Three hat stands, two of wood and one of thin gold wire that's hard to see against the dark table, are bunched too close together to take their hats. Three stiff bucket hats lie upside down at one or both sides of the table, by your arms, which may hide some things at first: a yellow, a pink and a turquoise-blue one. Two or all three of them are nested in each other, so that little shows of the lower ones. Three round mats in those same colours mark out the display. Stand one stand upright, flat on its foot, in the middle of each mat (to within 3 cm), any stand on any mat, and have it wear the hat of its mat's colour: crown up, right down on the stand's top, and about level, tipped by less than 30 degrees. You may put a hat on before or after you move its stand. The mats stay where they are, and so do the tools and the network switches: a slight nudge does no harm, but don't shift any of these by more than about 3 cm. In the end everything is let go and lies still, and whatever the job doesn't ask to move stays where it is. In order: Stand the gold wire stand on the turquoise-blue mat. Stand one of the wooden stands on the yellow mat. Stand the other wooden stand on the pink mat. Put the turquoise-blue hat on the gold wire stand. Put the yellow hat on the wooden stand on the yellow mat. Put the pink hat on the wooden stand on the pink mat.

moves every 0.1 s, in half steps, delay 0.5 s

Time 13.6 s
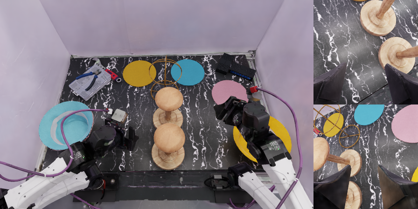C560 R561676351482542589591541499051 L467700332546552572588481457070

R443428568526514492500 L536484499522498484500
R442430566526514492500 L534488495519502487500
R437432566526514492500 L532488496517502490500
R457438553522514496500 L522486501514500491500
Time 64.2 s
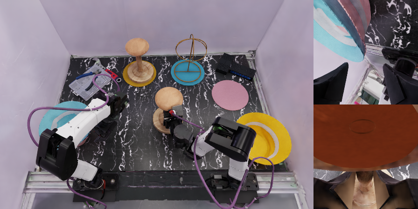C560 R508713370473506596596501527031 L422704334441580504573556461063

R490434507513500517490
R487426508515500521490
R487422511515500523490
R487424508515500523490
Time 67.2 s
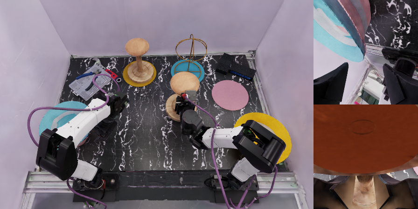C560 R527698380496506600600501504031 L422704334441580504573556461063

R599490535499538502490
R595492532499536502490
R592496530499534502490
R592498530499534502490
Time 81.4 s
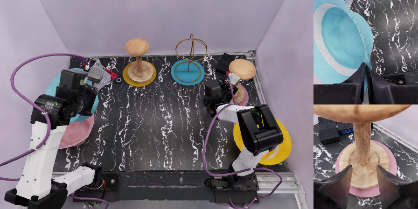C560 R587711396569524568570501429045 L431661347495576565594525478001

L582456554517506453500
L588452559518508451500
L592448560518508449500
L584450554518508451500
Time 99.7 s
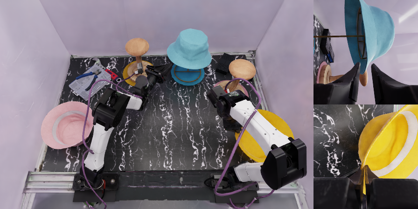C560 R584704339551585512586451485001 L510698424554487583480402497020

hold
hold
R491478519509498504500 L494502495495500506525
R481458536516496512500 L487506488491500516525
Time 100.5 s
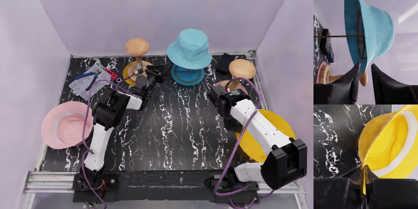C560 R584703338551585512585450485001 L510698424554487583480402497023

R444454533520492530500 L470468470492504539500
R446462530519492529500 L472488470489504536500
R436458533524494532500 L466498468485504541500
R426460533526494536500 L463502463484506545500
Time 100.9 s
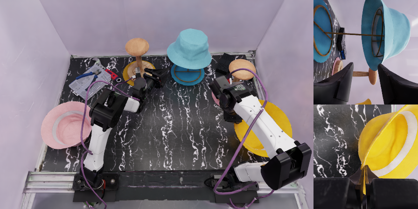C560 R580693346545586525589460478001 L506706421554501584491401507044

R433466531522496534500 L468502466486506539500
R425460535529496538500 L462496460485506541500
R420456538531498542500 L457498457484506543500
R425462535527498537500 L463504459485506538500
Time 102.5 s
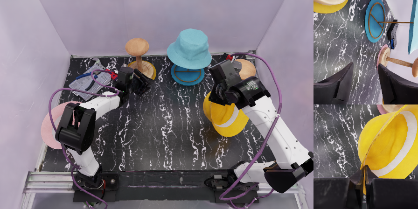C560 R552671360504579561595516473001 L485708402543556571552421531044

R410424558536494546500 L441468459491506540500
R407420563537494547500 L436468456489506542500
R412424560535492543500 L440470456490506537500
R409420565537492544500 L435468453489506539500
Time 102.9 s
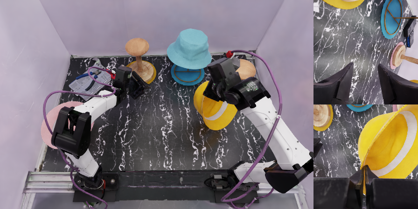C560 R545665364494572569591532474001 L479710396535568565565433536044

R409414567537492547500 L432466451488506541500
R414416561537492544500 L439466455489506539500
R410410563537490547500 L434464452488506541500
R409404565541490549500 L429464448487508542500
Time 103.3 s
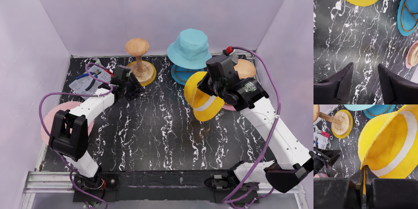C560 R537659369485562577585548478001 L472710391525577559576447538044

R415408559539490545500 L434464452487506538500
R412404560540490547500 L430462449486506539500
R410398558542490548500 L427462447485508541500
R417402553541490545500 L432462451486508539500
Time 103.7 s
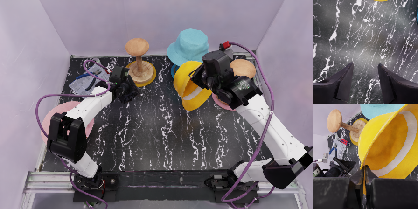C560 R530654376479551584577561483001 L465710386514584552584462539044

R417396556545490547500 L427462447485508541500
R419390557545490550500 L424460442484508543500
R426394550543492546500 L429458448486506539500
R424394553545490547500 L422456444484508543500
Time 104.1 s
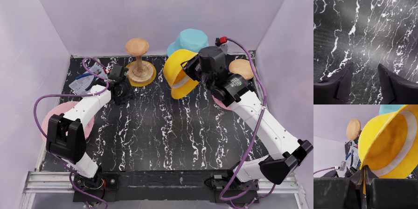C560 R522648384473538589568573490001 L458710380502589545590479538044

R422390552548490550500 L418454440483508547500
R440396538543492543500 L430456449486506539500
R442400535541492542500 L424454445484508543500
R447402528541492542500 L420452444481508546500
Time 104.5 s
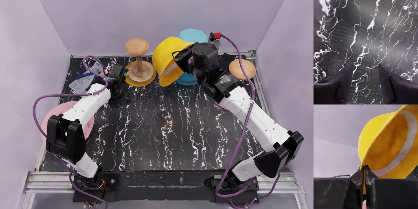C560 R513643393468523592556583499001 L451710375489592537593497536044

R448400531543492543500 L410450437478510551500
R446412533542492541500 L403448432474510556500
R450422528539492538500 L403448432473510554500
R454424523539492535500 L405448433473510554500
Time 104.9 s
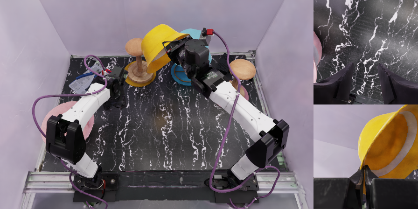C560 R505639401466509594545589508001 L443710369475592530593515532044

R456426520537492537500 L426454446478508541500
R459428519539492535500 L445460457485506531500
R459436519537490537500 L459464465489504522500
R459444519537490534500 L468468469490504517500
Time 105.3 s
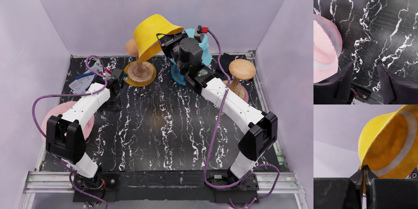C560 R499635408466496594534593516001 L435708363460589523590534527044

R457452518536490536500 L470470470492504514500
R460456518537492534500 L471470472492502514500
R462462515536492536500 L476472475493502512500
R463468513537492534500 L482480477493500510500
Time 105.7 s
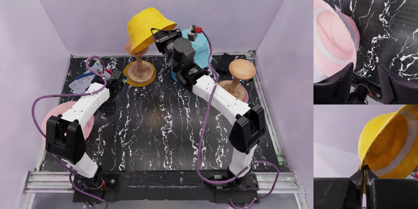C560 R494634415468485594525594523001 L428706360449584518585547522044

R467474508535490533500 L491488486494500505500
R469478505534490532500 L498494493
R474484498532490531500
R476486495530492530500 L504498505
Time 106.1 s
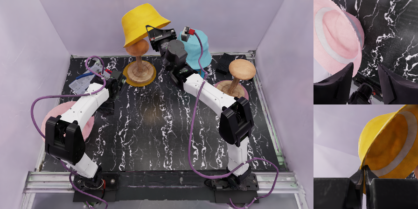C560 R488637422470476592516594529001 L426704359446582518584551520044

R479492492527492527500 L504498508
R480496490527492524500 L504498508
R483490485524492522500 L504500508
R486486482523492519500 L504502505
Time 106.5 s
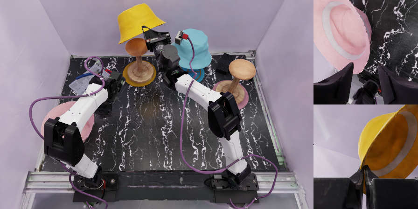C560 R484643429473468591507594535001 L424702356442580515582555518044

R488480479521492518500 L502502504
R490474476523490516500 L502504504
R489474475521490515500 L503504502
R488478476519490514500 L503504502
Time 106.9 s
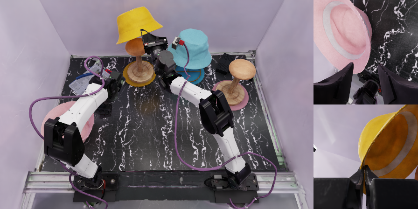C560 R482651432477464591502593537001 L424701356443580515582555518044

R488482479519490511500 L503504502
R485488479517490510500 L503504502
R485490479517490510500 L503504502
R488486479517490510500
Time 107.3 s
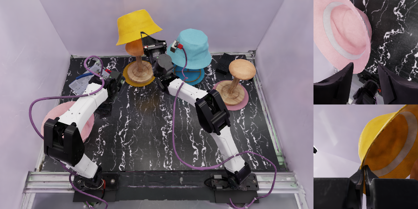C560 R481655434479463590499592538001 L424701356443580516582555518044

R488478476517492510500
R489472475517492510500
R489470475519490509500
R489470475517490507500
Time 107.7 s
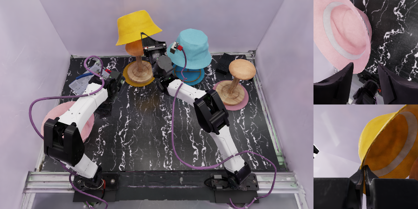C560 R481657434480462590497592539001 L424701356443580516582555518044

R486472475517490507500
R488474476515490506500
R488478479514490505500
R492482484512492504500
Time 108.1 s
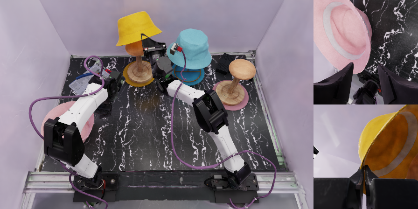C560 R481658434481461590497592539001 L424701356443580516582555518044

R499486492508496503500
R502494497
hold
R503502502
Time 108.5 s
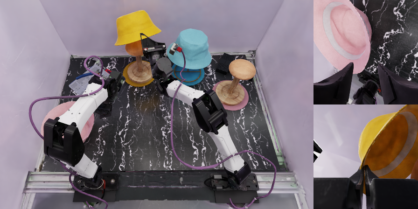C560 R480656433480458588494591542001 L424701356443581516582555518044

R502504504
R502504504
R502504504
R502504504
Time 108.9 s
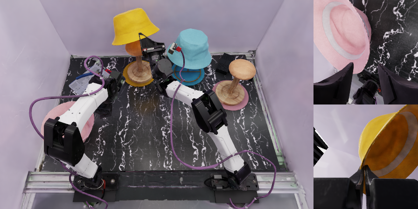C560 R479654431478453586491588546001 L424702356443581515582554518044

R502504504
R502504504
R502504504
R502532504
R499560504
R498588506
R498610506
R499606504
R504586498
R512554484505502504500
R521534471508502506500
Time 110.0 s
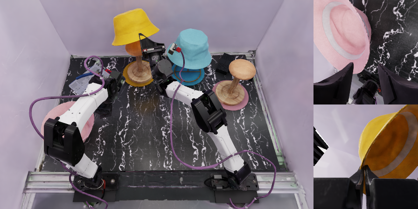C560 R479656431478453585491588546001 L424702356443581515582554518044

R525522462508502506500
R525514459507502508500
R522500459507502508500
R519482460509502509500
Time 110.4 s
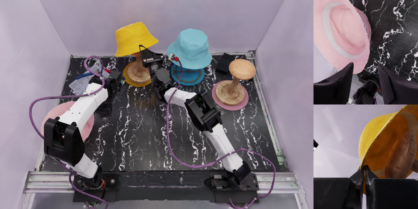C560 R478674433476457587494590542001 L424702356443581515582554518044

R518468461511500508500
R519460464511502508500
R516462467508502506500
R514466468506502505500
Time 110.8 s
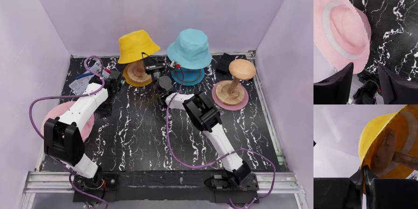C560 R481683430476459588494591541001 L424702356443581515582554518044

R512470469505502504500
R510472473505502504500
R508474479
R506474482
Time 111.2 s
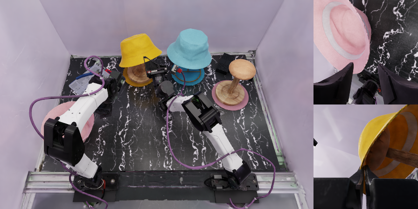C560 R483686426477457587493590543001 L424702356443581515582554518044

R505474484
R503474485
R503474485
R504476488
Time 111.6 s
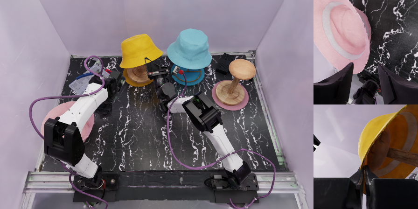C560 R484685424477456587492590544001 L424702356443581515582554518044

R501478491
R501484496
R503488500
R504492501
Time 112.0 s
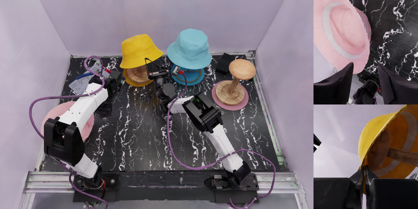C560 R484685423477455587491589544001 L424702356443581515582554518044

R503492502
R503494502
R503494502
R503494502
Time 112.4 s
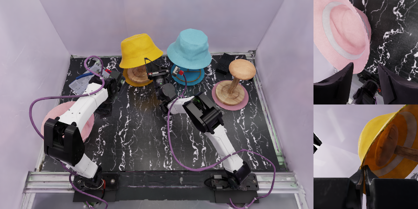C560 R484683422478455587492589544001 L424702356443581515582554518044

R503494502
R503494502
R502494501
R500494500
R500494500
R500494500
R500496500
R498496499
R498496499
R498496499
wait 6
R500496500502498501534
R500496500500498500534
R497514500497498498528
R495536504491498496500
R491566509486500492500
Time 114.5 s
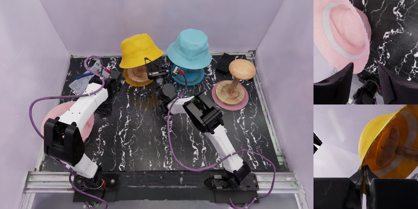C560 R484683422478455586492589545001 L424702356443581515582554518044

R491588513481500489500
R489606519478500486500
R488626526473500486500
R486646527469500482500
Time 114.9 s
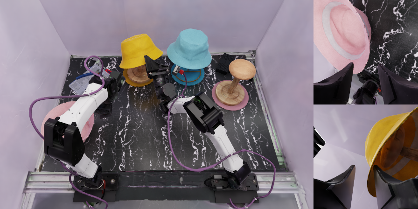C560 R484680421478453585490588546034 L424702356443581515582554518044

R487642525470500483500
R486650522469500482500
R491652519469502482500
R492658514467502481500
R495648514470502480500
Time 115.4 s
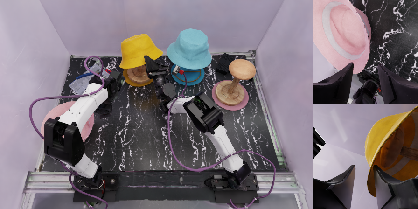C560 R484681421478453586490589545034 L424702356443581515582554518044

R499646512470502480500
R503646510470504480500
R501640508471502482500
R501638508473504483500
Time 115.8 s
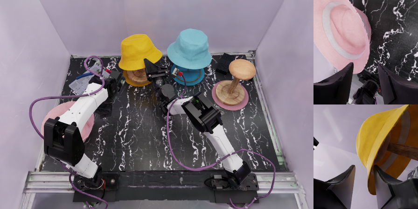C560 R483688423476459588491591541034 L424702356443581515582554518044

R508630499473504483500
R511622488471504482500
R519614477471504482500 L487520501
R522590469475504484500 L478538504
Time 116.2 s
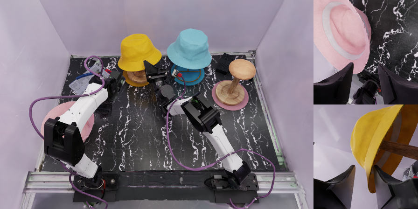C560 R482692423475462589493592538034 L424702356443581515582555518044

R521558468481504489500 L474544506
R518532469486504492500 L474536508
R514526471488502496500 L481526513508502499500
R513536472486502495500 L485520511508502499500
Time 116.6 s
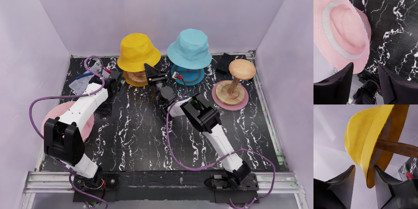C560 R483698422474467591496594533034 L424702356443581515582555518044

R512546477488504493500 L486512512510502497500
R513550479486504492500 L487506511510502497500
R510548480486504492500 L486504509510500497500
R513546479488504493500 L488502506510500497500
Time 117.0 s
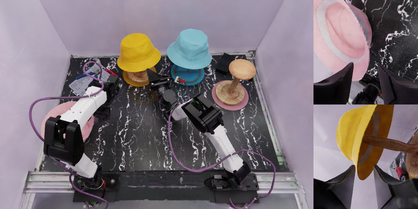C560 R486702418473473592500596528034 L421709355442581512581556517044

R511542481488504493500 L488502506510500497500
R510544483488504493500 L491498506510500497500
R509548487488504493500 L494494508508500499500
R507548490488504493500 L497490508508500499500
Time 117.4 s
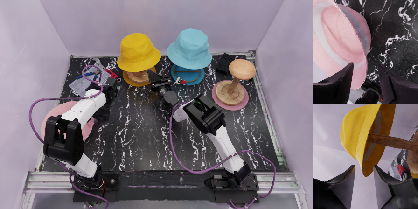C560 R487701416473474592500596527034 L419714355442581512581556516044

R506550492488502493500 L497488508508500499500
R506550492488502493500 L498488506508500499500
R506550492488502493500 L498486503508500499500
R505544494490504493500 L498488503506500499500
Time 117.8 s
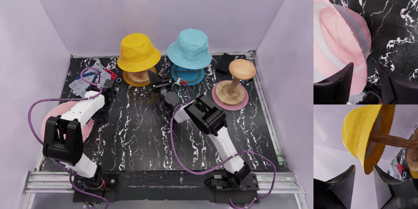C560 R488700414473474593500596527034 L417716355442581512581556516044

R501532496494502495500 L497490500
R500524500495502496500 L499496502
R500520500
R500520503
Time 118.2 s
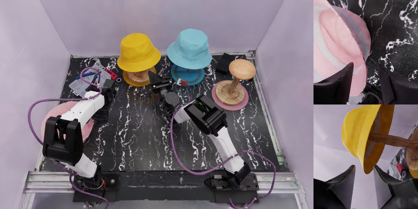C560 R488701413473476593500597526034 L417716355443581514582555517044

R500518503
R499516502
R499516502
R499514502
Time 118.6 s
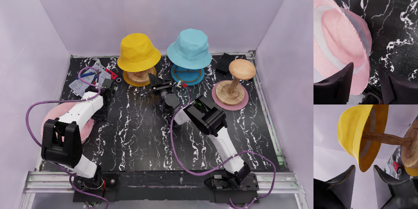C560 R489704412473478594501597524034 L417715355443581515582555518044

R500512500
R500512500
R500510500
R500506500
